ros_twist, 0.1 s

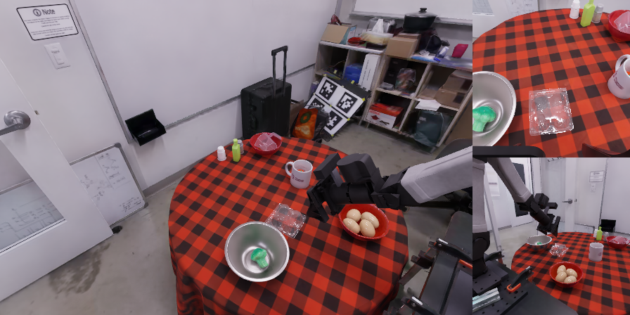R 413 16 179, 77 3 -64, 5 -100 1, 74. Camera 227 494 761, 58 -51 -63, -69 -72 -5

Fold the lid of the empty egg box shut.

finished: true
